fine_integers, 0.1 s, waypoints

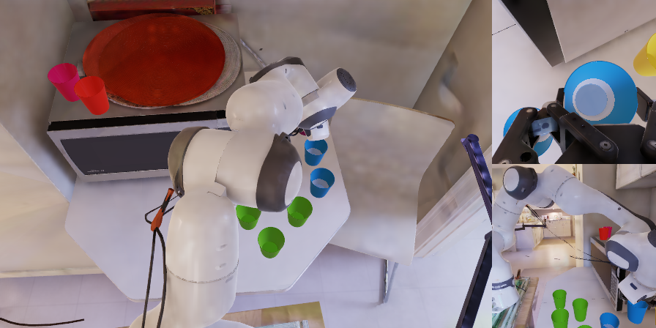R 607 -256 145, 21 42 -88, 88 -48 -2, 77. Camera -96 -73 1093, 54 -7 -84, -13 -99 0
60712,-25568,14471,-24277,-14329,-5929,7741

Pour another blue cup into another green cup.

62380,-26453,8048,-24305,-14044,-6436,3768
